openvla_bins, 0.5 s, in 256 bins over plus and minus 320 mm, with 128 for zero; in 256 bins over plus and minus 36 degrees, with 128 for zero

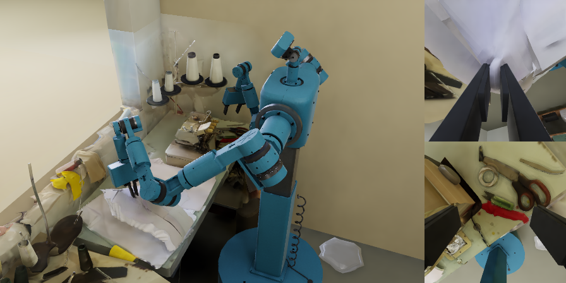R 107 -168 2288, -23 72 66, 88 -13 45, 72. L -320 212 1686, 14 88 45, 82 -36 45, 9. Camera 1332, 0 -83 -56

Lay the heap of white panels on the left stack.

128 128 128 128 128 128 255 123 132 136 136 123 132 0
